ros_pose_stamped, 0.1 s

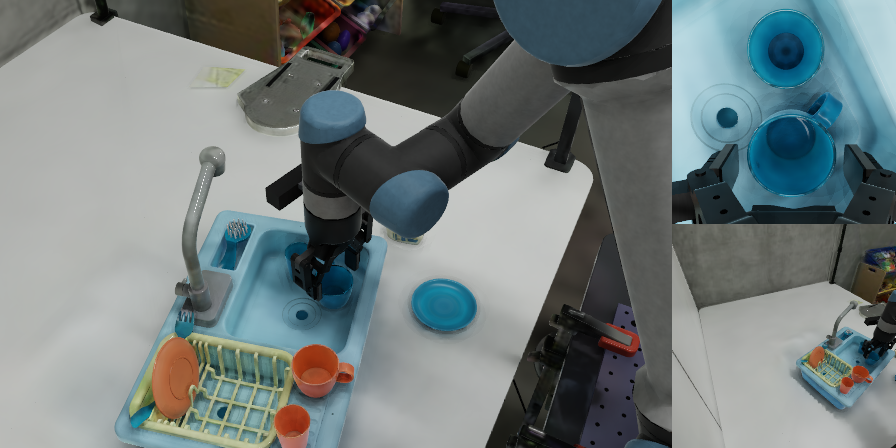R 514 -64 92, -1 0 -100, -28 -96 0, 67. Camera 215 508 887, 31 -61 -73, -89 -46 0
pose: {position: {x: 0.5142, y: -0.0642, z: 0.0916}, orientation: {x: -0.990, y: 0.140, z: 0.004, w: 0.000}}
gripper: {position: 0.0670}

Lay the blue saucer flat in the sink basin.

pose: {position: {x: 0.5159, y: -0.0654, z: 0.1192}, orientation: {x: -0.990, y: 0.140, z: 0.004, w: 0.000}}
gripper: {position: 0.0850}
